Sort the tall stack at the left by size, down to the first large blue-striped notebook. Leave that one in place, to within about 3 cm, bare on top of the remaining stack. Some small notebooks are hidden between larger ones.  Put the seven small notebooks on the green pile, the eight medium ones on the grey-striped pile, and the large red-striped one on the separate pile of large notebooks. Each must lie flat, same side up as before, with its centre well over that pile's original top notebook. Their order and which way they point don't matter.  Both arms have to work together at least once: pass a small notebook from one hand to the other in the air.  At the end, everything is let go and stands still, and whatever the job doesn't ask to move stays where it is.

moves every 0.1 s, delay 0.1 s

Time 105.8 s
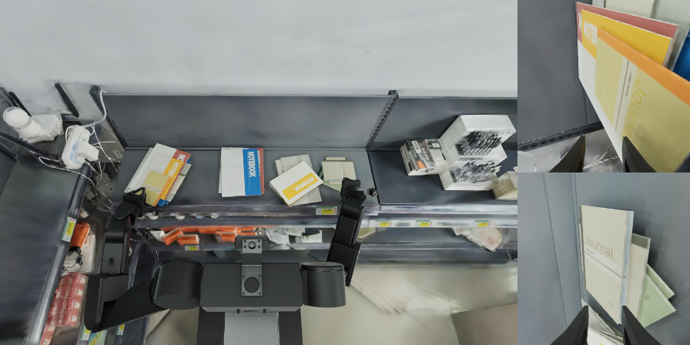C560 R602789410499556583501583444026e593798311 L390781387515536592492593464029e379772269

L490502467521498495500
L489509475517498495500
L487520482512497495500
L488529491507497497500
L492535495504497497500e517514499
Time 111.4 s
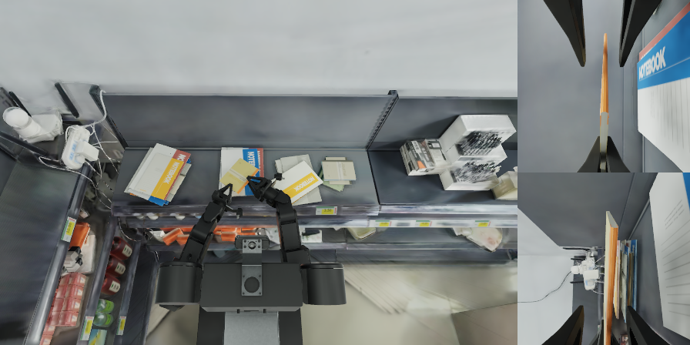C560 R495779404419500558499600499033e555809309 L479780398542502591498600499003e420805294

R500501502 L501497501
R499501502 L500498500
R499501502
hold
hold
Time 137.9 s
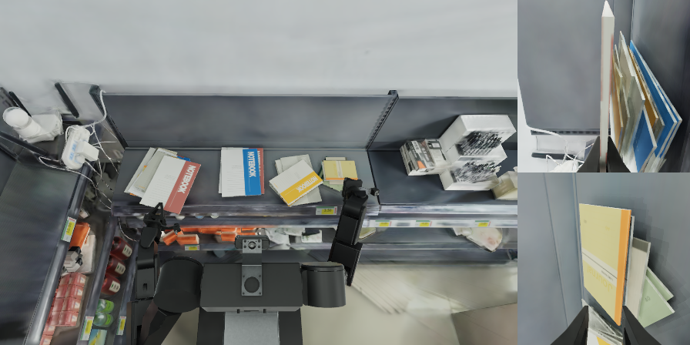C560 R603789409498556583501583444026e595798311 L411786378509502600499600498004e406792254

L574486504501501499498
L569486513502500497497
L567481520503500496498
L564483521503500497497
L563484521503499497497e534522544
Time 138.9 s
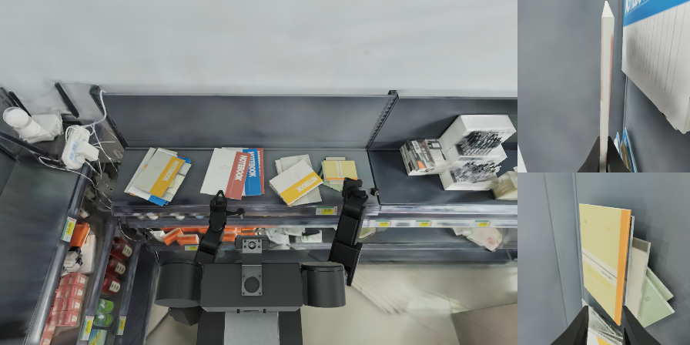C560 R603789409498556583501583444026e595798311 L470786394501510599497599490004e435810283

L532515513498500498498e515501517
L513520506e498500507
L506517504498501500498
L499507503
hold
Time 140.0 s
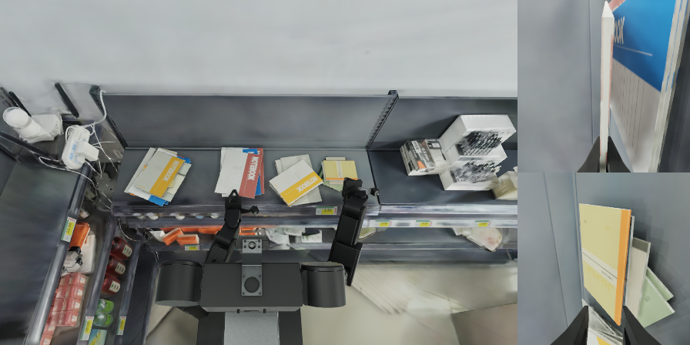C560 R603789409498556583501583444026e595798311 L482794398500514599499599486004e443811290

L500497501
L500498501
L500498501
L500498501
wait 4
L500499500495500500528
L500497501491500500528
L499488502485499499520
L500482502479499497500
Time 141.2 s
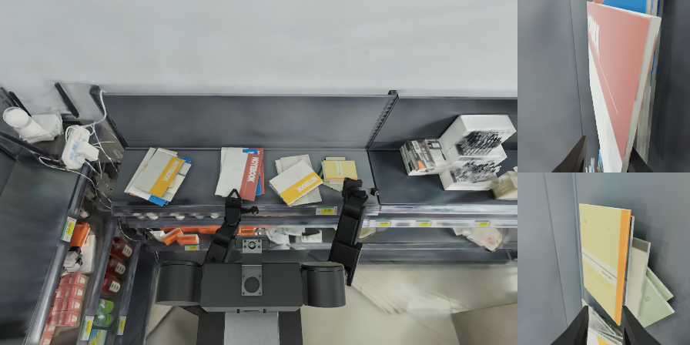C560 R603789409498556583501583444026e595798311 L482797398500529596496596471028e444811293

L501476500483498496500e529495538
L498480495487498497500e524494530
L493491484492499500500
L495495475496498498500
L486493480503499498500
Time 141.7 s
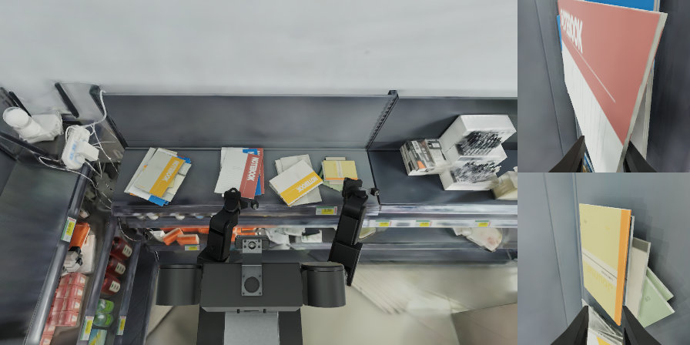C560 R603789409498556583501583444026e595798311 L481792395500553585498584447030e452809306

L473493489507499498500
L452490497511499501500e437500484
L440486502514499502500e422495482
L430490511511501505500
L436492517506504503500
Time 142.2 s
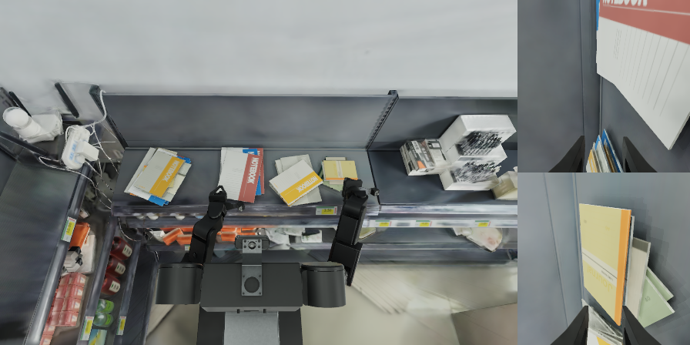C560 R603789409498556583501583444026e595798311 L465782395505535593500594465030e433808301

L439495528501506503500
L440498537498509503500
L435498540496506503500
L431505535493503504500
L434509529490500503500e452462511
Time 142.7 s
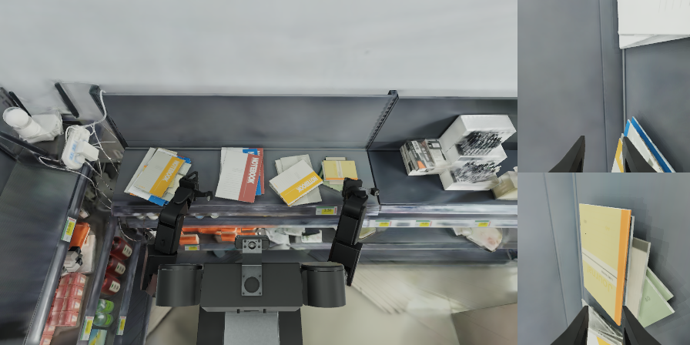C560 R603789409498556583501583444026e595798311 L439777409522533592493595468030e403795304

L432513524488498504500e457461510
L432514519487495505500
L435517514486492504500
L446516511488494503500
L451515509489494503500
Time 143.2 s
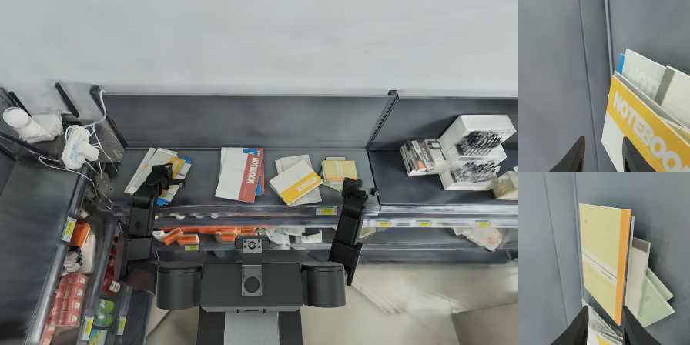C560 R603789409498556583501583444026e595798311 L411780418518549585490587452030e386779309

L467519506492496502500
L482522503495498501500e493491498
L491520499496499501500
L493514496496499501500
L495509496497499501500
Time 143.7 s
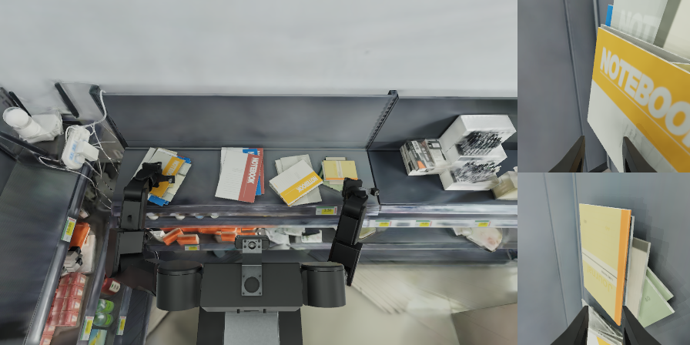C560 R603789409498556583501583444026e595798311 L400784421514555582491583446030e381773311

L497508496
L497508497
L497508497
L497507497
L497505498
L499503498
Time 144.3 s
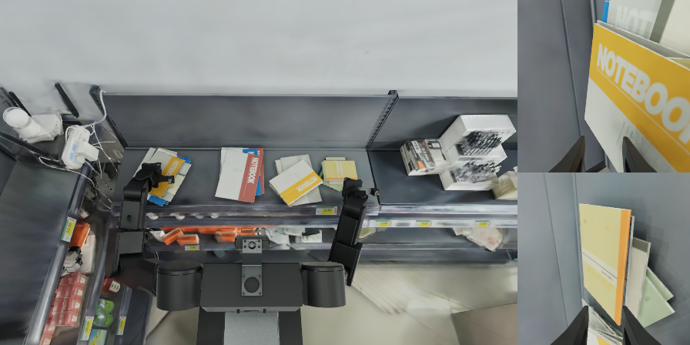C560 R603789409498556583501583444026e595798311 L399785421514556582491583445030e381773311

L499503499
L500503499
L500502499
L500502499
L500502499
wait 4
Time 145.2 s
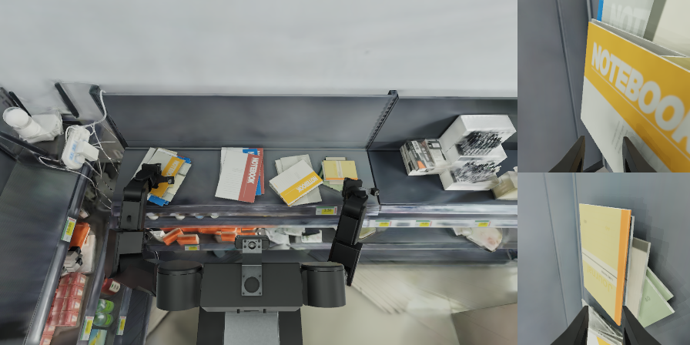C560 R603789409498556583501583444026e595798311 L399786421513557581491582444030e381773310

L500505500
L500511500
L500511499
L501507499
L500503495
L498503491
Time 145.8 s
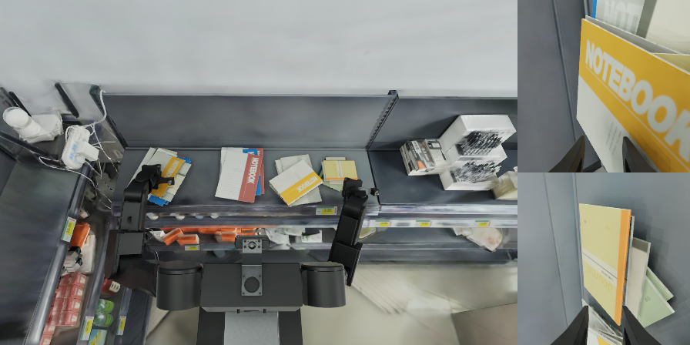C560 R603789409498556583501583444026e595798311 L399788421513556582491583444030e381773309

L494503481
L492504473
L491504471
L492503472
L495502479
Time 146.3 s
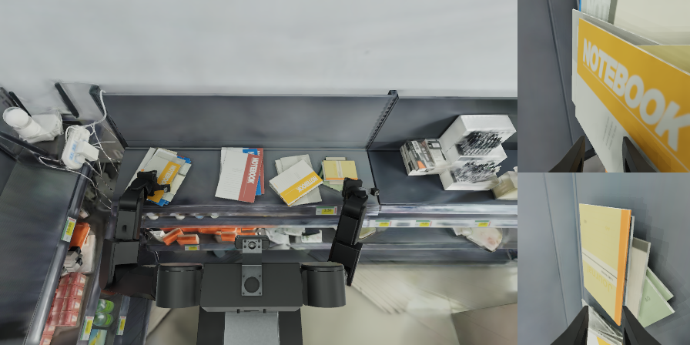C560 R603789409498556583501583444026e595798311 L395788411513556582491583445029e379773301

L497503484
L500502491
L501503495
L502499497
L502495497
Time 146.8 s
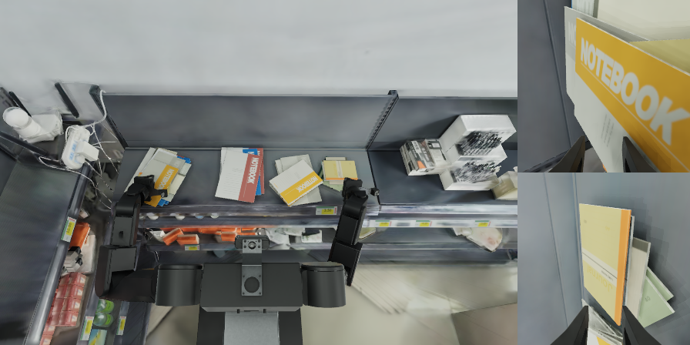C560 R603789409498556583501583444026e595798311 L394788407512556582491583445029e377773295

L501488494501500500500
L499481492503500499500
L495484478508501499500
L488487467513501499500e496497447
L486498455514500498500e503500433
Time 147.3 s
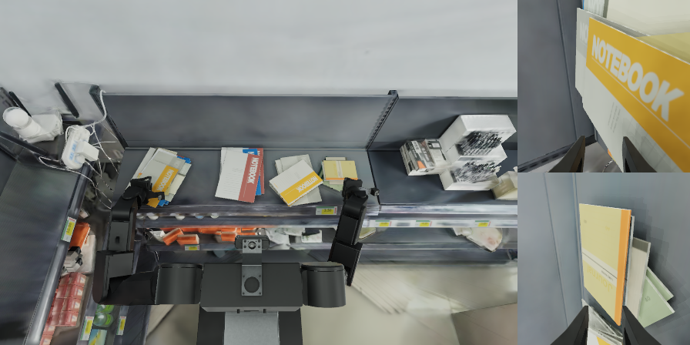C560 R603789409498556583501583444026e595798311 L392784401514551585492586450029e378773288

L487499455516500497500
L488497459520499497500
L492502463523499495500
L493508468520498494500
L488513474515497494500
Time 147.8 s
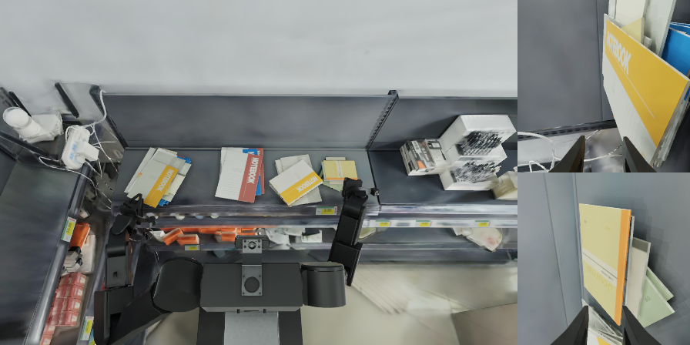C560 R603789409498556583501583444026e595798311 L388782382519517597494599484029e386777259

L488525485510497496500
L490536492507496497500
L496531502503497496500
L503522511501498496500e508513512
L507501521503500499500
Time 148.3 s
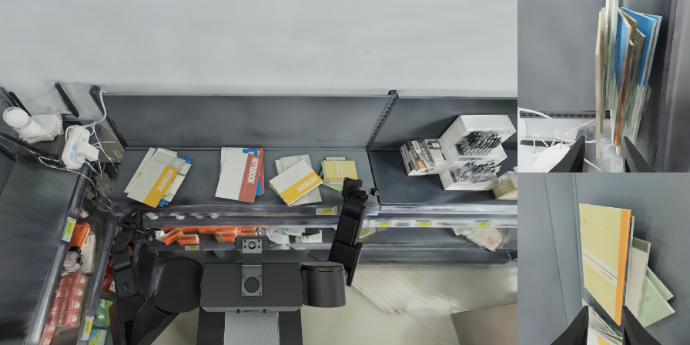C560 R603789409498556583501583444026e595798311 L384794375516502599499600498029e397786254

L508495524
L506493523
L505492520
L502494513
L501494508
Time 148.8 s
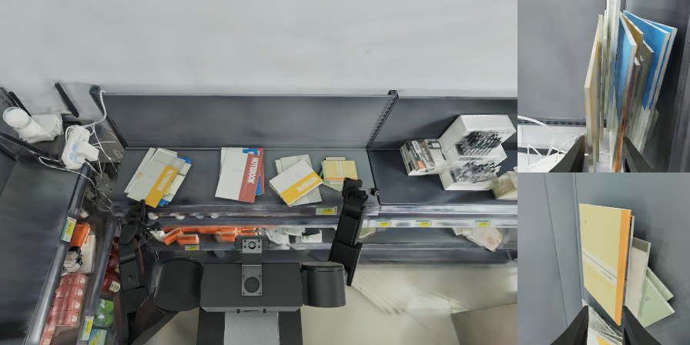C560 R603789409498556583501583444026e595798311 L388794383517500599501600499029e397789260

L500495505
L500495505
L500495505
L500495505
L500495504
L500498502
